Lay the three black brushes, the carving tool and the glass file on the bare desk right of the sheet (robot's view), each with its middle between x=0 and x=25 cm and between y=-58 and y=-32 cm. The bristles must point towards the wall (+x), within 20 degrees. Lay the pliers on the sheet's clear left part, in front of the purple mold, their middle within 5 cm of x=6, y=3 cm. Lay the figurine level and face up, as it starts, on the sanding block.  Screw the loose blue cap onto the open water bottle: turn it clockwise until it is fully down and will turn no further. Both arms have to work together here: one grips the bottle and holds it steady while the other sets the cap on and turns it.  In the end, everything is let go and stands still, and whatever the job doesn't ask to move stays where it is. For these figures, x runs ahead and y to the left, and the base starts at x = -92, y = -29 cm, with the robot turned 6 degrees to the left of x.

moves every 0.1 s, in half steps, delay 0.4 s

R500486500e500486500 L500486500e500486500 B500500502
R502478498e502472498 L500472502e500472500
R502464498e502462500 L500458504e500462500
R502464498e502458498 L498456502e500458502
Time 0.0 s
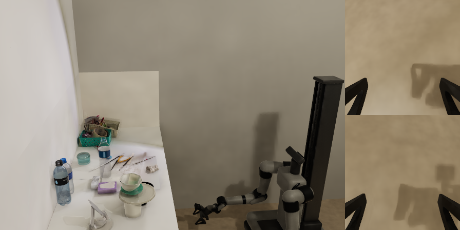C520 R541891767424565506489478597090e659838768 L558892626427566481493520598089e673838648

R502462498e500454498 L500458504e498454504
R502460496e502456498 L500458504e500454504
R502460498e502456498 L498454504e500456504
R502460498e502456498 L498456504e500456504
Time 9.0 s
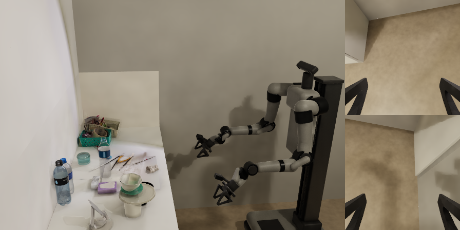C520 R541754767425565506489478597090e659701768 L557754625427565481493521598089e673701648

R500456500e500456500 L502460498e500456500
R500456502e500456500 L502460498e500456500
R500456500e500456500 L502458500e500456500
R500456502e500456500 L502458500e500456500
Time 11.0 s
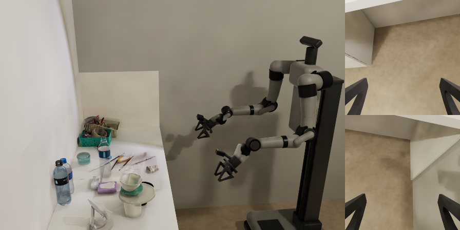C520 R541719767425565506489478597090e659666768 L557719625427565481493520598089e673666648

Re498492498 Le500492502
Re498492498 Le500494502
Re498492498 Le500494502
hold
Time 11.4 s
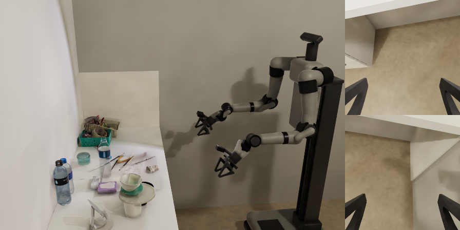C520 R541714766424565505489479597090e660662768 L557714626427565481493520598089e674662647

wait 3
R525488489503486494460 L517478514498516496500
R553478478505470489460 L535458530499532490500
R587470466508454481460 L555432547498552486500
R609470462511446475465 L572428555496564479500
R620464457511438475481 L580420560495570477500
R621462460513436475494 L582418558495572477500
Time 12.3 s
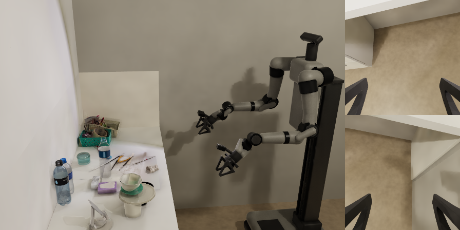C520 R544711765426567502482478596066e662661772 L559711627427567485500521598089e676660643

R623462460515436474500 L582414560494572479500
R624462458513436473500 L580412556494572479500
R621460460513436473500 L574404553494572481500
R621460460515438474500 L576404557494572481500
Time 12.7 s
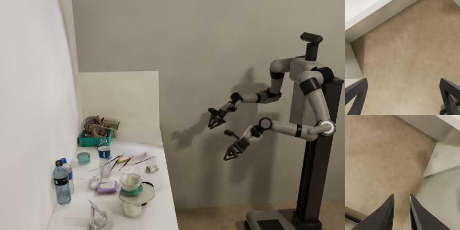C520 R564703755440578479444478580019e671654791 L573695640437576516545519587089e686649624

R611458463513440477500e435318553 L572412555494568481500e485368456
R596450467512444479500 L566416552496564483500e481380472
R553448492513458491500 L552432538495550487500
R523452489508468499500 L540448533497538490500
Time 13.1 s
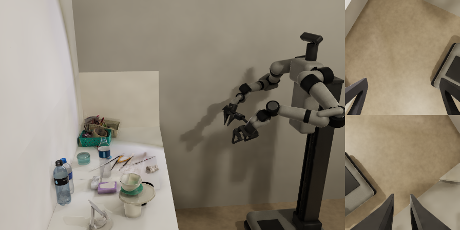C520 R590696745469589466412487545020e671634809 L589678653464584540584510554089e689627608

R511476491504484500500 L522474519499520494500
R502490496 L505488507500508500500e496482500
R492494499 L498496500e498486500
R494496499
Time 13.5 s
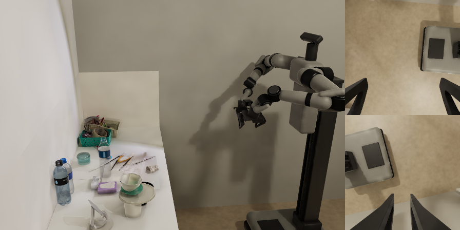C520 R610689738495594466401499511020e662607814 L601664662491588546598501518089e686608602

R494498499 L498496502
R496498502 L498496502
L500496502
hold
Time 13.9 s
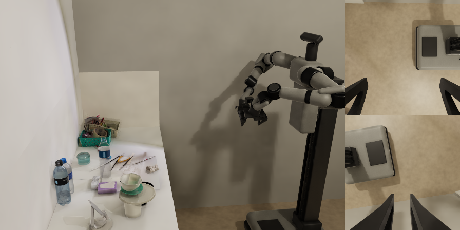C520 R612687737498594467400500506020e661604814 L604662664496588547599499512089e685605602

hold
B505501500
B510501500
B515502500
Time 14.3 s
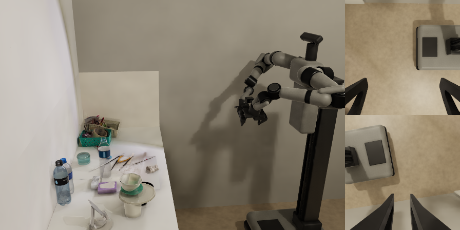C520 R611687738498594467400500506020e661604814 L604662664495588547599499511089e685605602

B518503500
B519503500
B519504500
B519504500
B519504500
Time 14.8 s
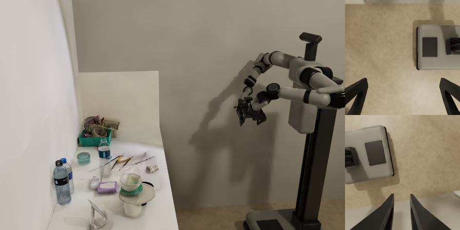C520 R609687737498594467400500506020e659604814 L602662664495588547599499511089e684604602

B519504500
B519504500
B519504500
B519504500
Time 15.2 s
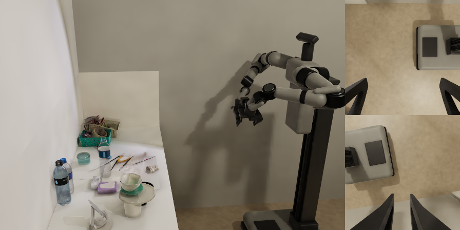C520 R604687736498594466400500506020e654604813 L597662663495588547599499511089e679604601

B519504500
B519504500
B520504500
B520504500
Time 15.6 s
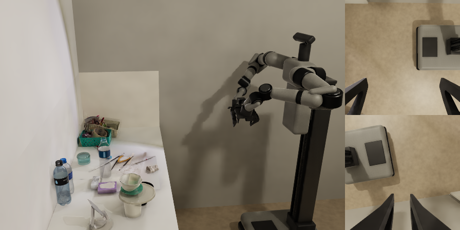C520 R600687735498594466400500506020e650604811 L592662661495588547599499511089e674604599

B520504500
B519504500
B519504500
B519504500
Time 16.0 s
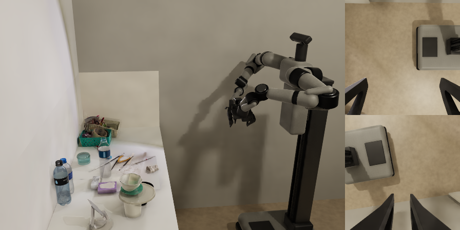C520 R595687733498594466400500506020e645604810 L587662660495588547599499511089e669604598

B519504500
B519504500
B519504500
B519504500
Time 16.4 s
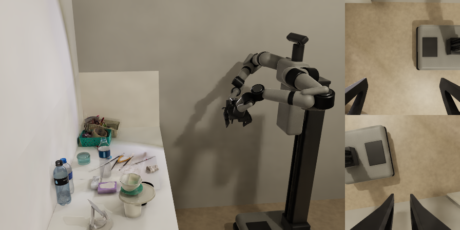C520 R590687732498594466400500506020e640604809 L582662659495588547599499511089e664604597

B519504500
B519503500
B519503500
B519504500
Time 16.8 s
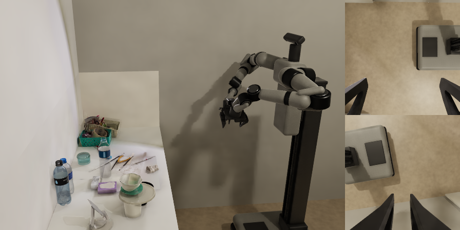C520 R585687731498594466400500506020e635604807 L577662657495588547599499511089e659604596

B519504500
B519504500
B519504500
B519504500
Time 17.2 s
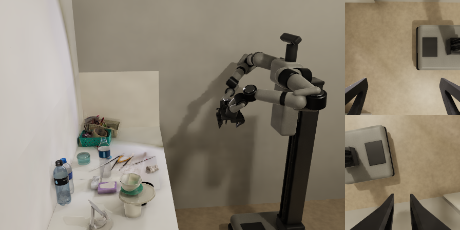C520 R580687729498594466400500506020e630604806 L572662656495588547599499511089e654604594

B519504500
B520504500
B520504500
B520504500
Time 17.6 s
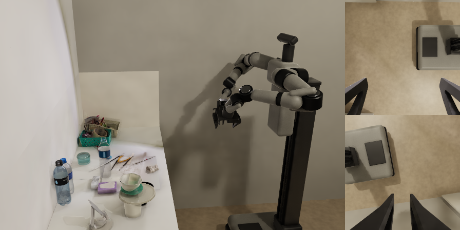C520 R575687728498594466400500506020e625604805 L568662655495588547599499511089e649604593

B519504500
B519504500
B519504500
B519504500
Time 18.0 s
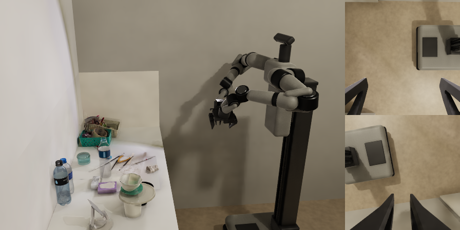C520 R570687727498594466400500506020e620604804 L563662654495588547599499511089e645604592

B519504500
B519504500
B519504500
B519504500
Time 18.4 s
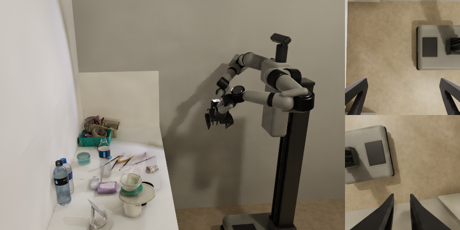C520 R565687726498594466400500506020e615604802 L558662652495588547599499511089e640604590

B519504500
B519504500
B519503500
B519503500
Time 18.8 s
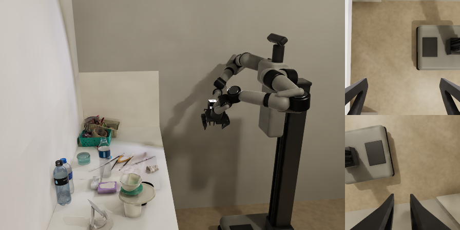C520 R561687724498594466400500506020e611604801 L553662651495588547599499511089e635604589

B519503500
B519504500
B519504500
B519504500
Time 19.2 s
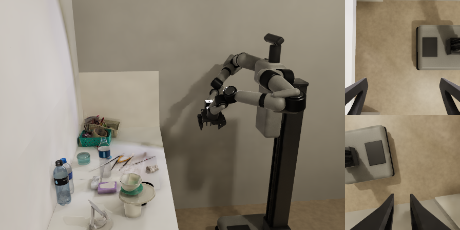C520 R556687723498594466400500506020e606604800 L548662650495588547599499511089e630604588

B519504500
B519504500
B519504500
B519504500
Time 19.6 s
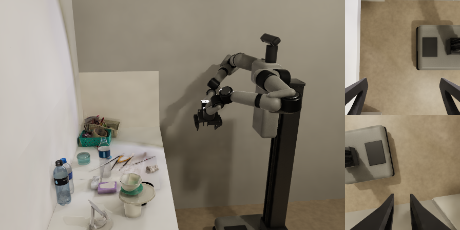C520 R551687722498594466400500506020e601604798 L543662648495588547599499511089e625604587

B520504500
B520504500
B520504500
B519504500
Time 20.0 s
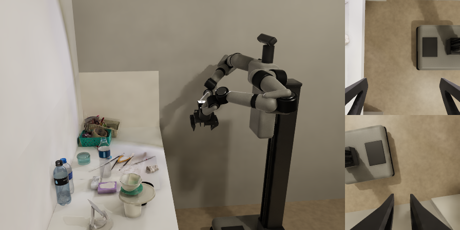C520 R546687720498594466400500506020e596604797 L538662647495588547599499511089e620604585

B519504500
B519504500
B519504500
B519504500
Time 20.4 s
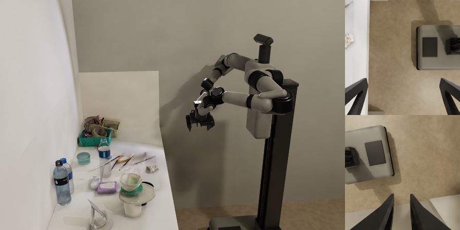C520 R541687719498594466400500506020e591604796 L533662646495588547599499511089e615604584

B519504500
B519504500
B519504500
B519504500
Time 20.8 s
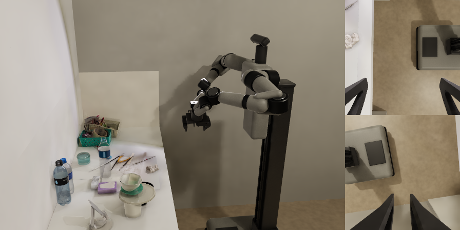C520 R536687718498594466400500506020e586604795 L529662645495588547599499511089e610604583

B519504500
B519504500
B519504500
B519504500
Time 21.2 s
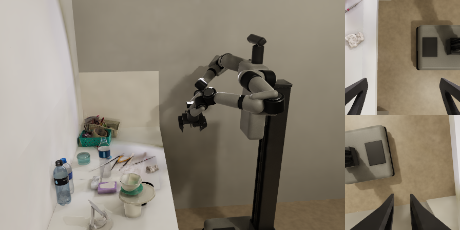C520 R531687717498594466400500506020e581604793 L524662643495588547599499511089e606604581

B519504500
B519504500
B519504500
B519504500
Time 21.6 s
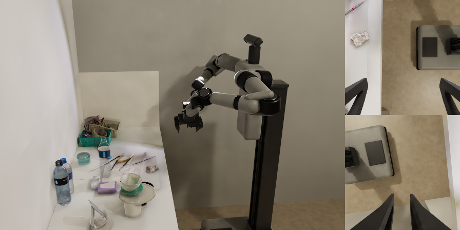C520 R526687715498594466400500506020e576604792 L519662642495588547599499511089e601604580

B520503500
B520503500
B520504500
B519504500
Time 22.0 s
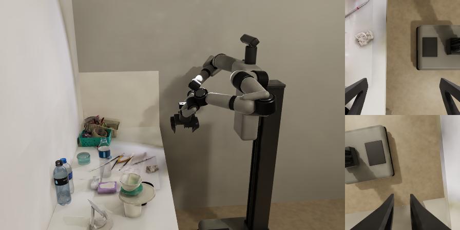C520 R522687714498594466400500506020e572604791 L514662641495588547599499511089e596604579

B519504500
B519504500
B519504500
B519504500
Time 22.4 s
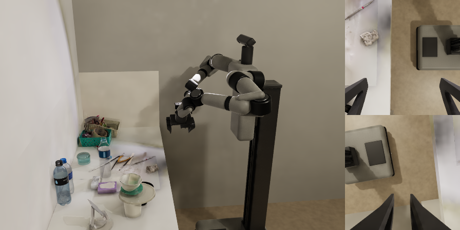C520 R517687713498594466400500506020e567604789 L509662639495588547599499511089e591604578

B519504500
B519504500
B519504500
B519504500
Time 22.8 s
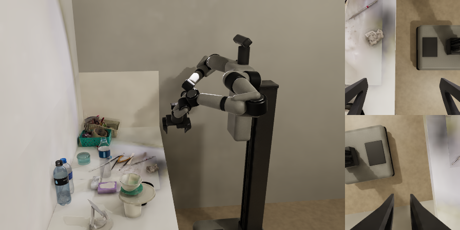C520 R512687711498594466400500506020e562604788 L504662638495588547599499511089e586604576

B519504500
B519504500
B519504500
B519504500
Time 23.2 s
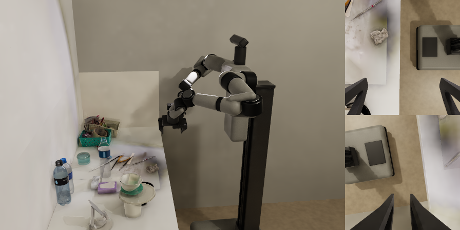C520 R507687710498594466400500506020e557604787 L499662637495588547599499511089e581604575

B519504500
B520504500
B520504500
B519504500
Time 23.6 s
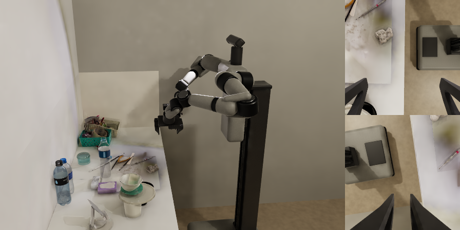C520 R502687709498594466400500506020e552604785 L494662635495588547599499511089e576604574

B519504500
B519504500
B519503500
B519503500
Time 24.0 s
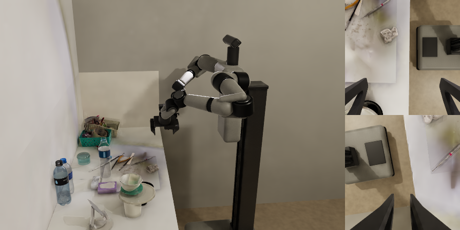C520 R497687707498594466400500506020e547604784 L490662634495588547599499511089e571604572

B519504500
B519504500
B519504500
B519504500
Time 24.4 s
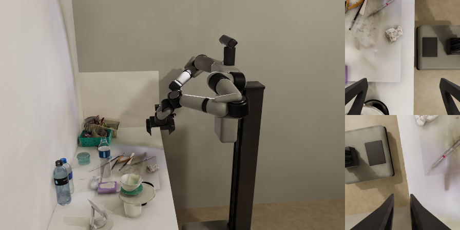C520 R492687706498594466400500506020e542604783 L485662633495588547599499511089e567604571

B519504500
B519504500
B519504500
B520504500
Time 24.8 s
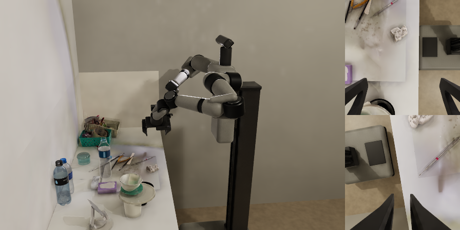C520 R487687705498594466400500506020e537604782 L480662632495588547599499511089e562604570

B520504500
B519504500
B519504500
B519504500
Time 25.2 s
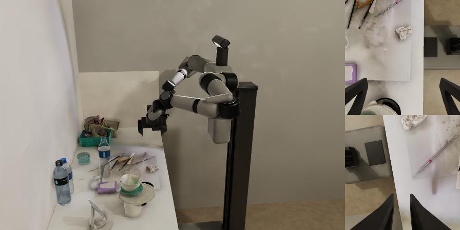C520 R483687704498594466400500506020e533604780 L475662630495588547599499511089e557604569

B519504500
B519504500
B519504500
B519504500
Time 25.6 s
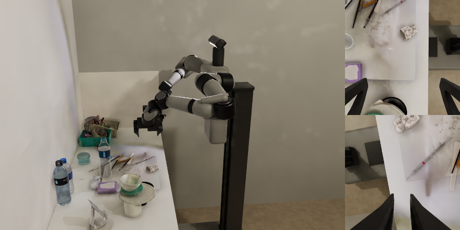C520 R478687702498594466400500506020e528604779 L470662629495588547599499511089e552604567

B519504500
B519504500
B519504500
B519504500
